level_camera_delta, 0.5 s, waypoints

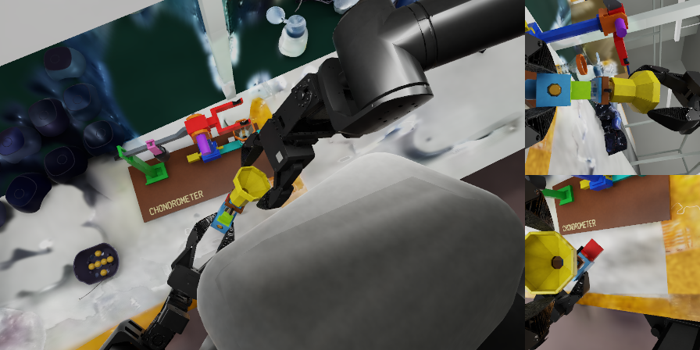R -21 647 109, -43 83 -36, 36 -21 -91, 75. L -87 752 51, 48 0 88, 85 23 -47, 36. Camera 873, 0 98 20, 100 0 0

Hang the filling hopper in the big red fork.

R497498502502499499460 L500500500500500500464
